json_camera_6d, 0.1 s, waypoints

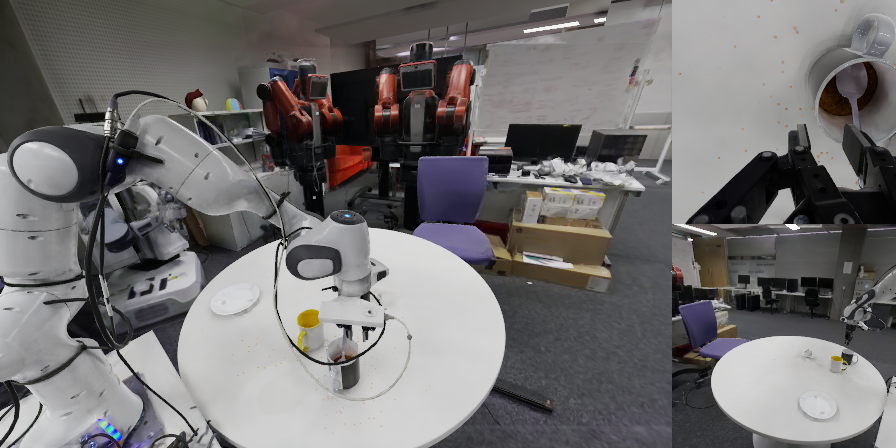R 56 288 686, 10 89 44, -97 0 23, 32. Camera 696, -8 -91 -41
{"arm": {"position": [0.056, 0.288, 0.686], "rotation": [-0.205, 0.454, -0.867, -0.973, -0.001, 0.230], "gripper": 0.032}}

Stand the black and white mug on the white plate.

{"arm": {"position": [0.054, 0.289, 0.677], "rotation": [-0.223, 0.425, -0.878, -0.971, -0.017, 0.239], "gripper": 0.032}}
